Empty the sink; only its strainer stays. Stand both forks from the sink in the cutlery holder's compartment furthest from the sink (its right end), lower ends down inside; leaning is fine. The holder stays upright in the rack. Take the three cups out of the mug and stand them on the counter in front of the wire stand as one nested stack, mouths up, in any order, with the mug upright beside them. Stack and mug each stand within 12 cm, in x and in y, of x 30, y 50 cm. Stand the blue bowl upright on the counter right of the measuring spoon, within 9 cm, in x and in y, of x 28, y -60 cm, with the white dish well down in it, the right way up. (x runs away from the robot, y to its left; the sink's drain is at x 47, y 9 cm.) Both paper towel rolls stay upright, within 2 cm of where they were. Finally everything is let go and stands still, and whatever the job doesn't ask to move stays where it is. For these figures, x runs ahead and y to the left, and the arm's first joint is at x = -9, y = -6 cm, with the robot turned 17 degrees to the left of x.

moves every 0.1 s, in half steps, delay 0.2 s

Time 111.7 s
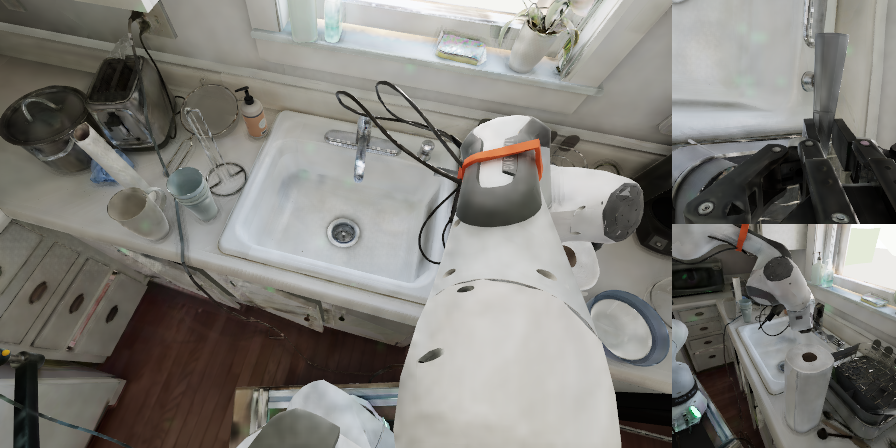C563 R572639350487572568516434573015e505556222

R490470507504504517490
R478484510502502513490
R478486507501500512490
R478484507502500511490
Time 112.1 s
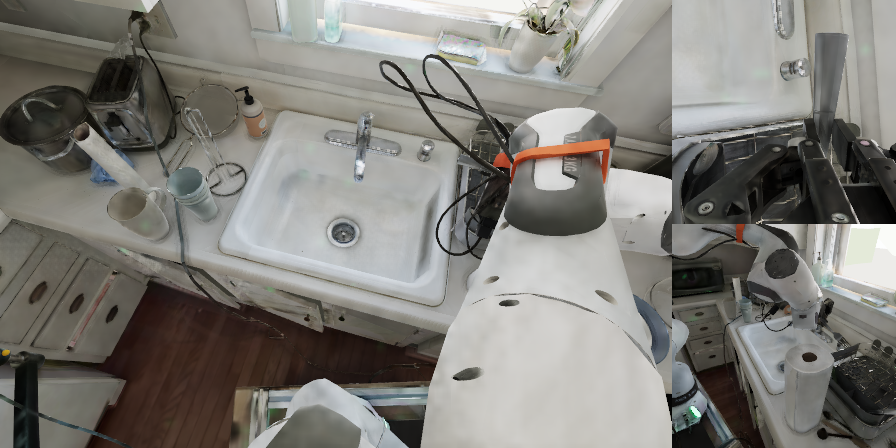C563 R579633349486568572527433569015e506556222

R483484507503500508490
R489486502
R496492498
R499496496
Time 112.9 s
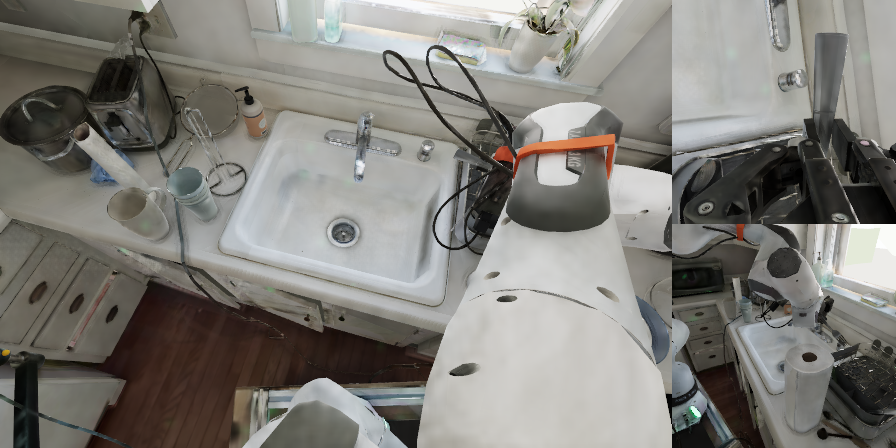C563 R576631351483567572531434569015e506556222

R496500498
R498502497
R498502497
R498504497
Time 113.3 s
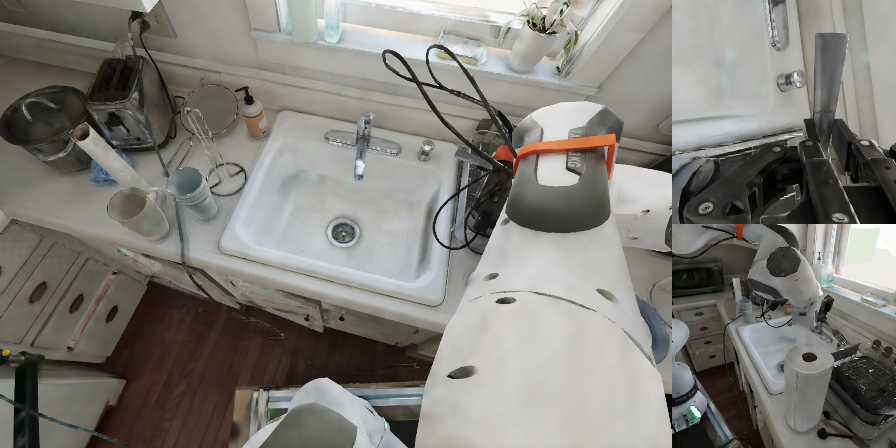C563 R576630351483567572530434568015e506556222

R498504497
R522486493502506511490
R544470490506514520490
R575448486511520531490
R599432487514524539490
R607432491513524542490
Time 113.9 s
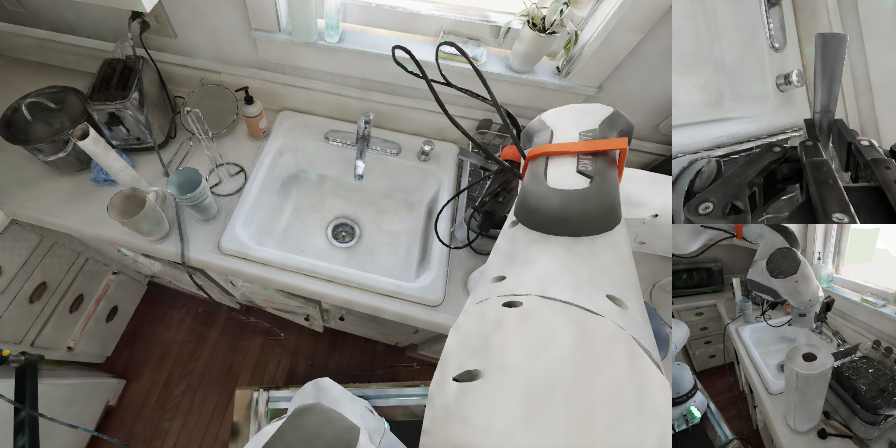C563 R578629349482565574537435566015e506556222

R609440497512524543490
R588462506509518535490
R588470509507516536490
R590472510508516541490
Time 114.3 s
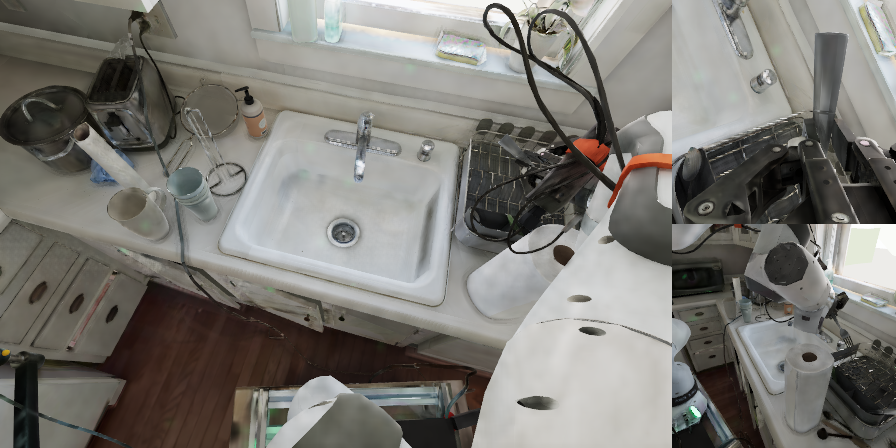C563 R591618345480555581557439555015e510556222

R579478510505512533490
R587480505507514536490
R592482501506514542490
R602484497509516549490
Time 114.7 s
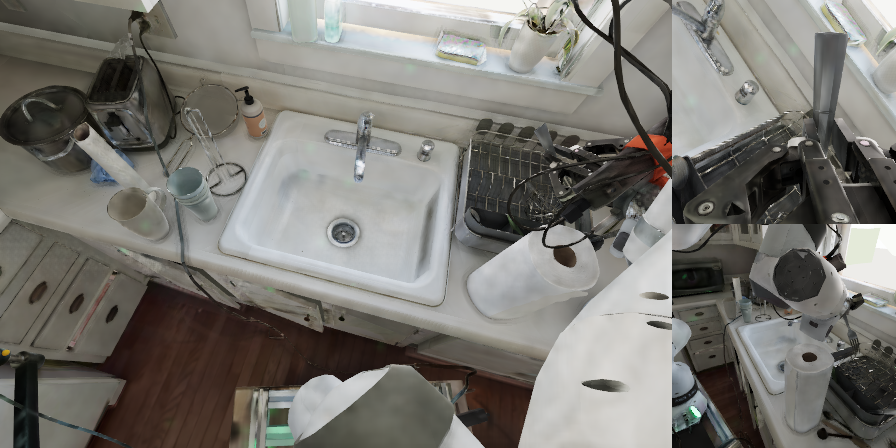C563 R600613343477547585571448548015e515557226

R608490493507516553490
R610500492507514553490
R607508491505512554490
R604518494503510555490
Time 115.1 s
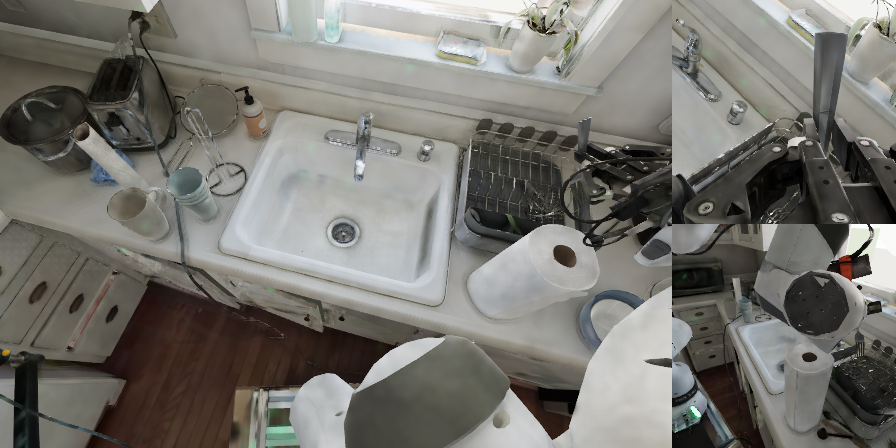C563 R611609340475536590585464539015e523558230

R601524493503508555490
R600532491502506557490
R596536489502506557490
R594550486502504557490
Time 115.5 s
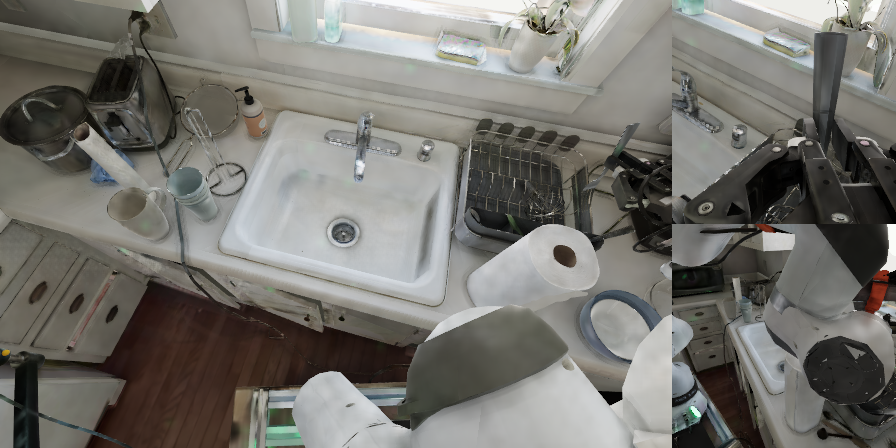C563 R623609337471524593594487532015e533561235

R592560482502502557490
R573576483499500546490
R555590485498498533490
R535592491496498519490
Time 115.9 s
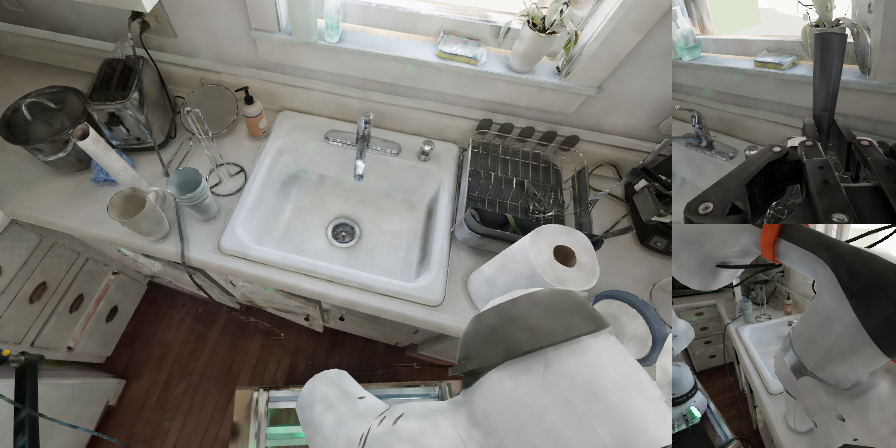C563 R634613332469512594595512529015e544566239

R521584496495498511490
R514576496496498505490
R508574494
R506576491
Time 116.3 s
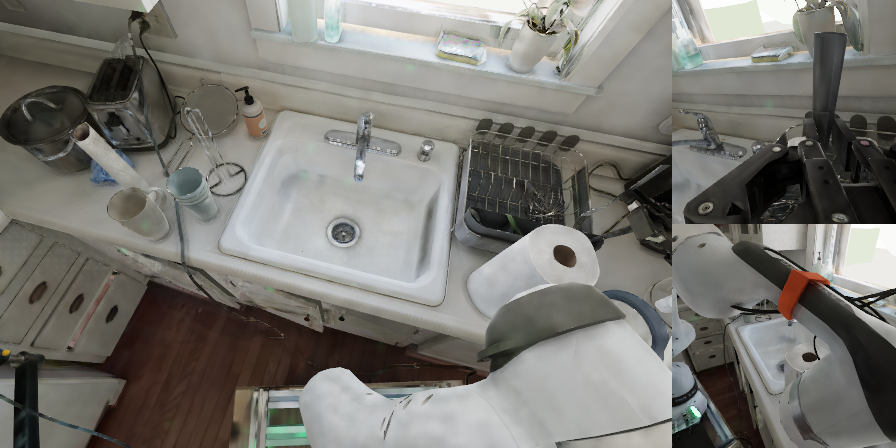C563 R638625329468509594593523529015e552571242

R504582488
R503586486
R502586484
R499568488
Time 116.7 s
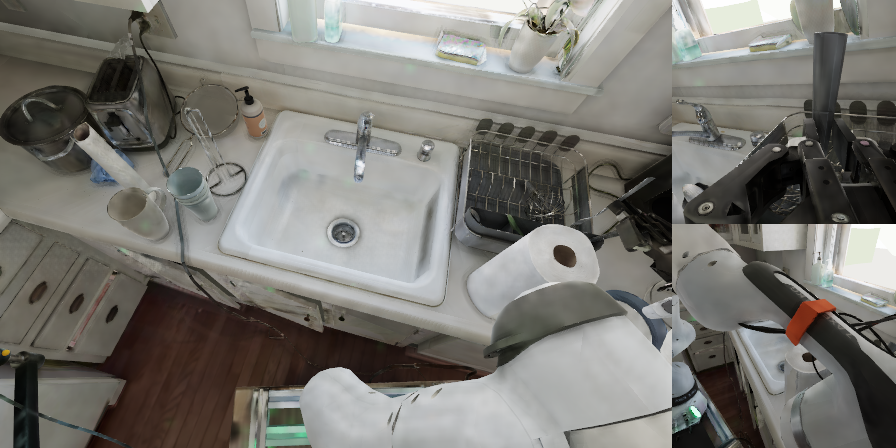C563 R638633328468509594593524530014e555574243

R501562490
R501556490
R501556490
R499550491
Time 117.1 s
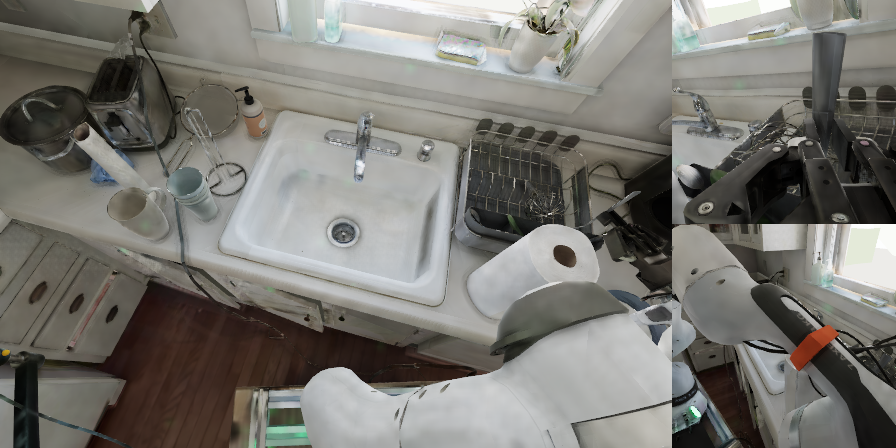C563 R638640326468508594593524530014e557576244

R499548491
R499546491
R499544491
R500542493
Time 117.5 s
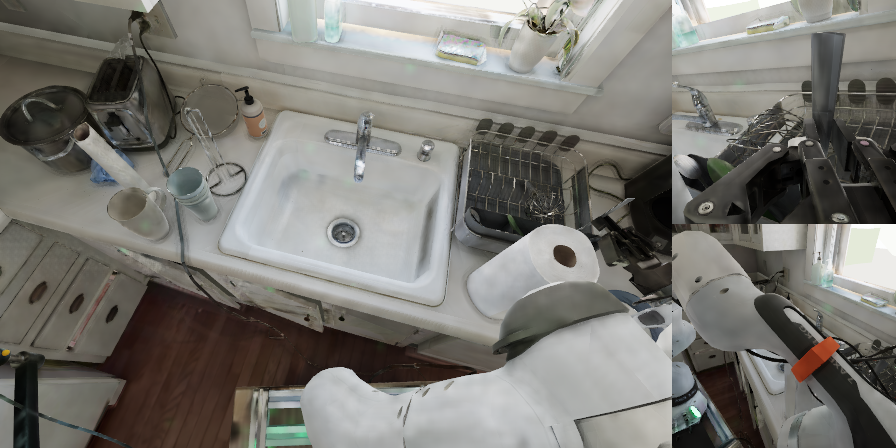C563 R638644325468508594593523530014e559577244

R500542493
R500544493
R500540493
R498534494
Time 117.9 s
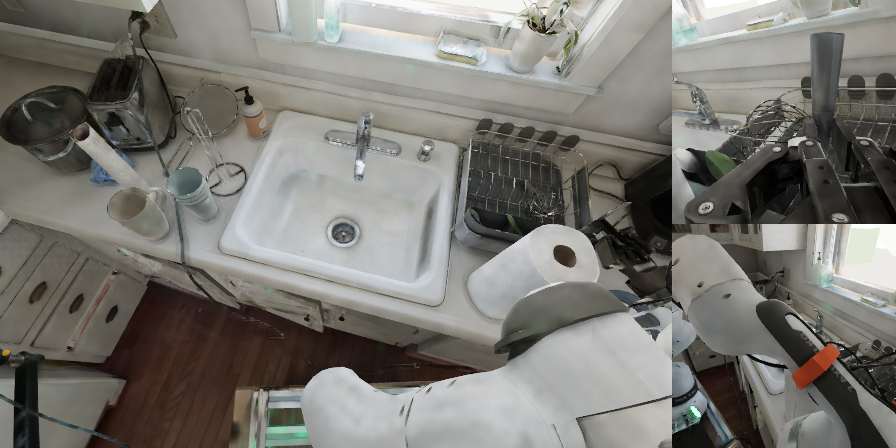C563 R638646325468508594593523530014e559578244

R499530496
R499526496
R499526496496498498518
R499526496496498498518
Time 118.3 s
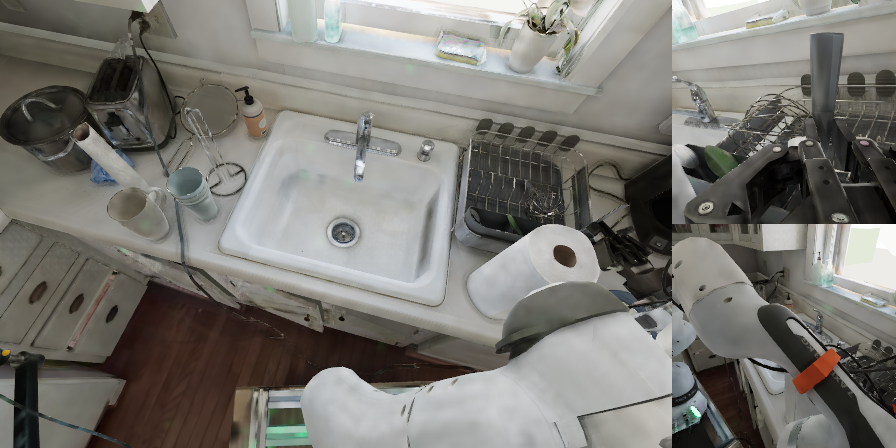C563 R638648324468508594593523530014e560578244

R498524497496498498518
R497520499497498499510
R497514502
R496506505
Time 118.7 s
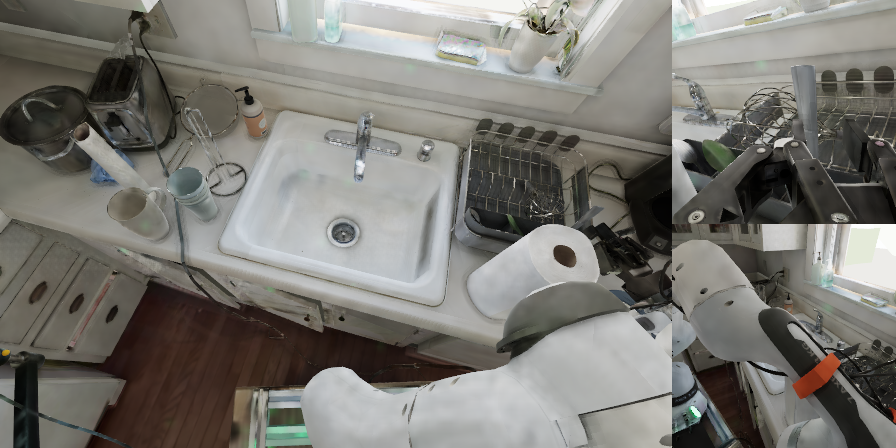C563 R638650323468509594593523529031e561579244

R498502504
R498498504
hold
hold
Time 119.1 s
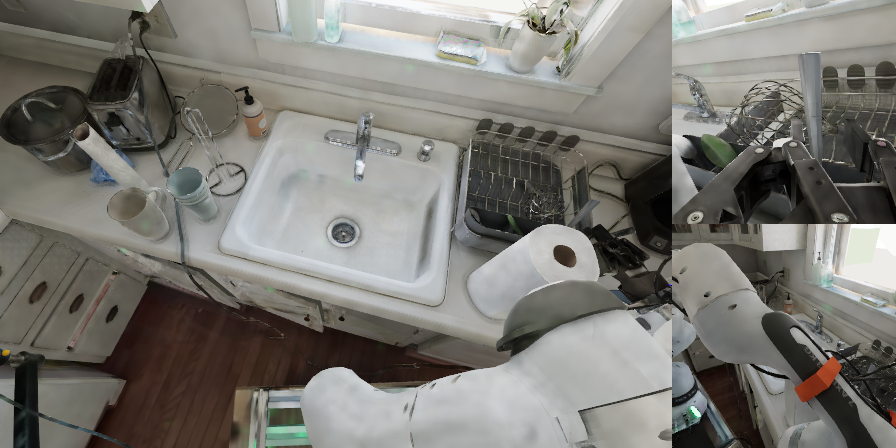C563 R638651324467509594593524530032e561579245

R502496499
R503496498
hold
hold
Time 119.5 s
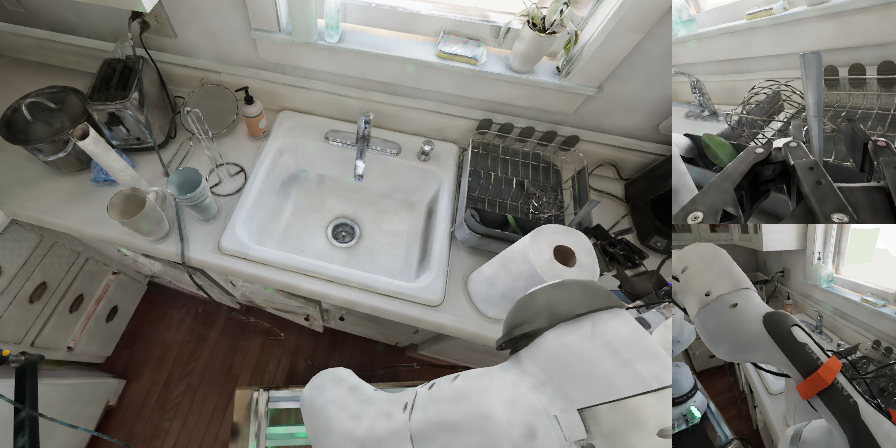C563 R637651324467510594592523530032e561579245

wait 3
R508498480
R516494458
R521492438
R526490430
R526492435
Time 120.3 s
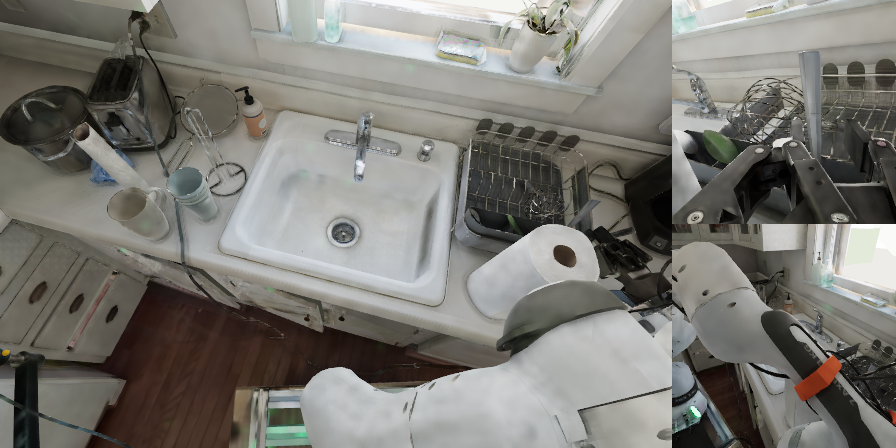C563 R638651321467511594593523530032e561579245

R522494447
R516498466
R513502477
R511504481
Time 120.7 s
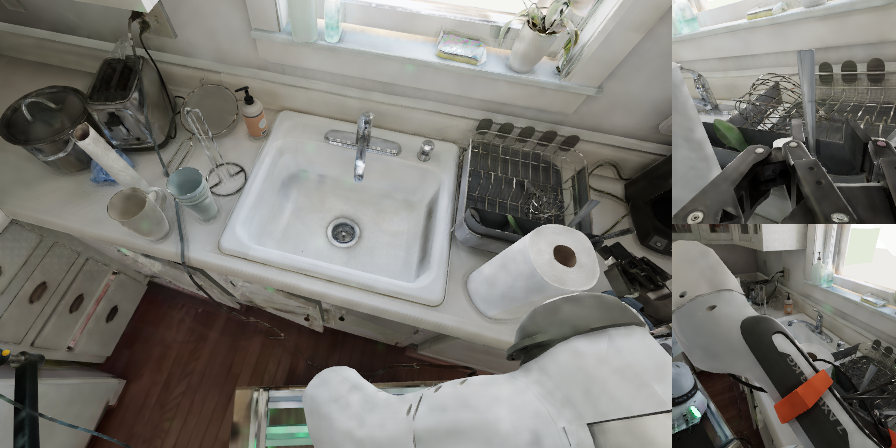C563 R642649311468510594593523529032e562579241

R512504482
R513504480
R514504478
R513504477
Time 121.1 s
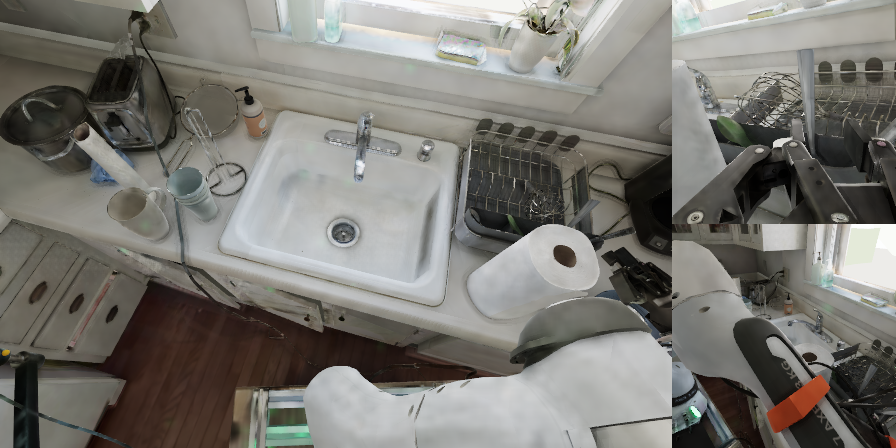C563 R642649309468510594593522529032e563579240

R513504480
R512504485
R509504492
R507504496
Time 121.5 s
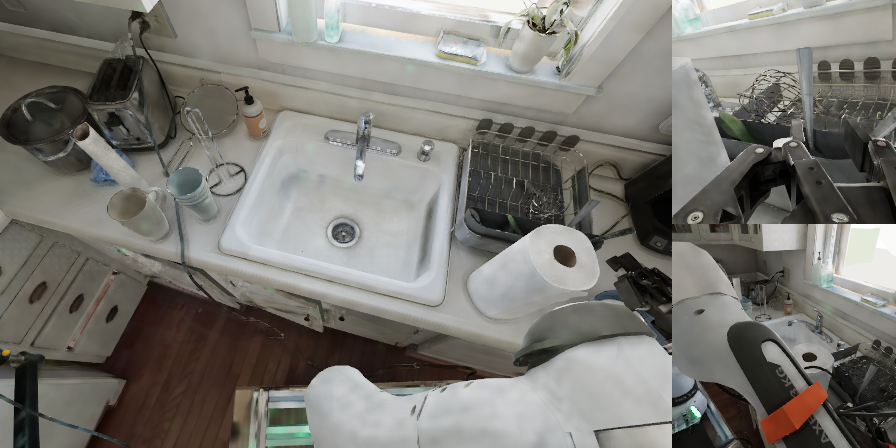C563 R643649306468510594593522529032e563580240

R506504498
R506504498
R506504498
R506504498
R506504498
R504500499
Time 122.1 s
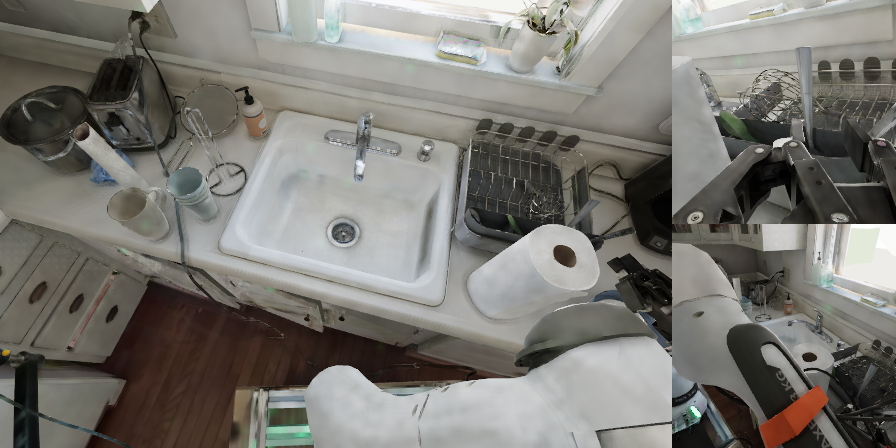C563 R644649305467510594593523530032e564580239

hold
R501496502
R499496503
hold
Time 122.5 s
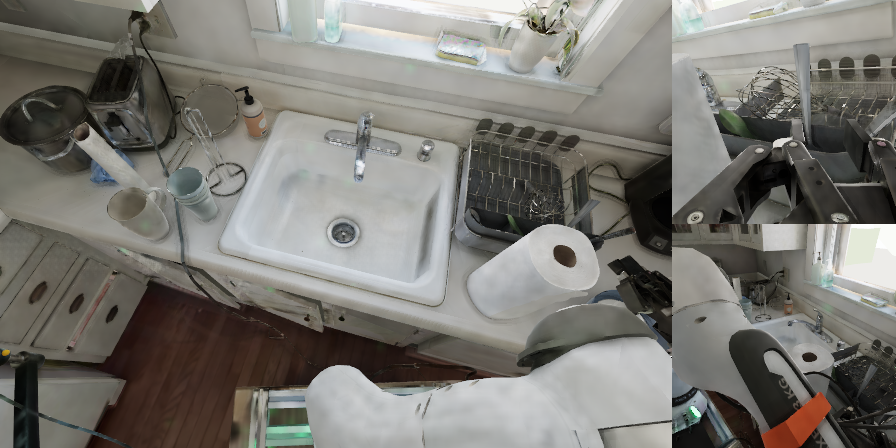C563 R644650305467510594592523530032e565581239

hold
hold
hold
hold
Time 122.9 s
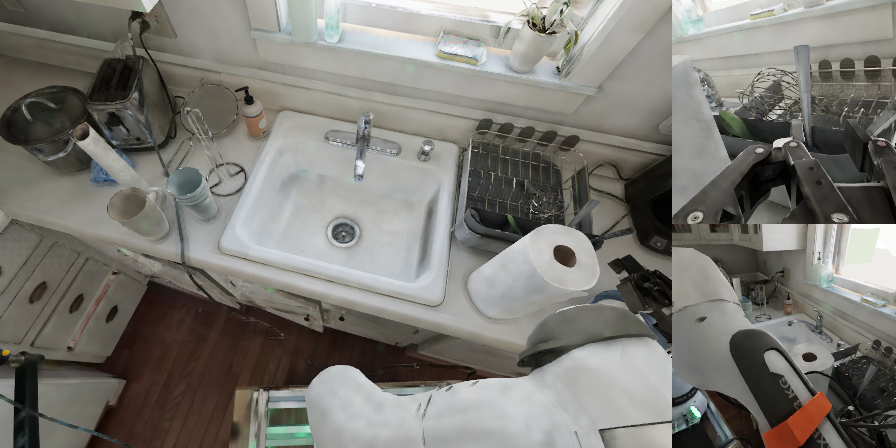C563 R644649305467510594592524530032e565581239

hold
hold
hold
hold
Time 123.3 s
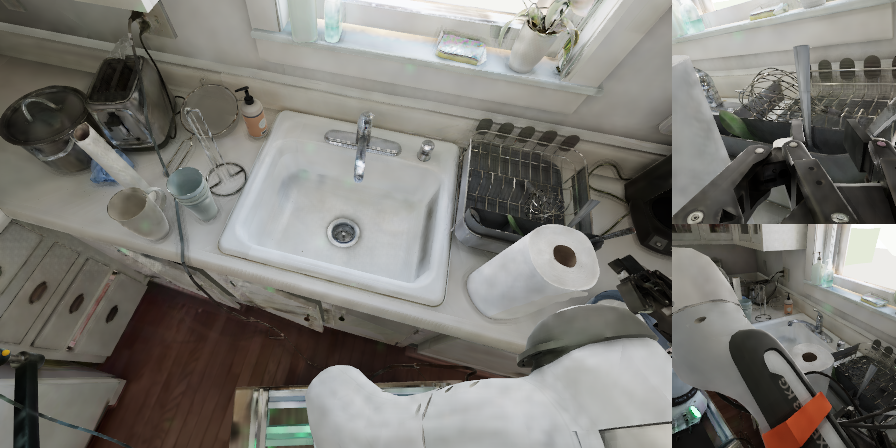C563 R644649305467510594592524530032e565581239

hold
hold
hold
hold
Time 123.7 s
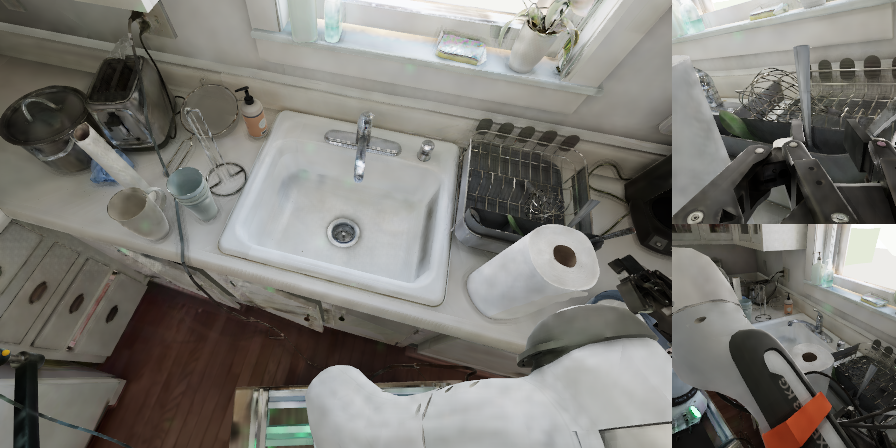C563 R644649305467510594592524530032e565581239

hold
hold
hold
hold
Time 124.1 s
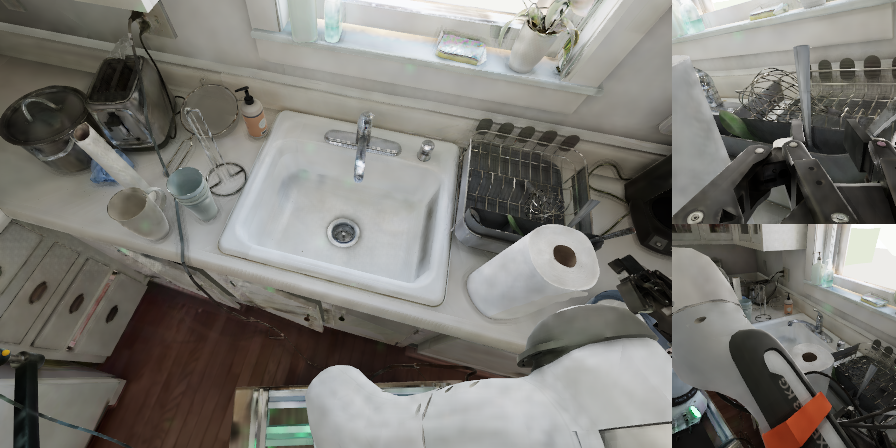C563 R644649305467510594592524530032e565581239

done
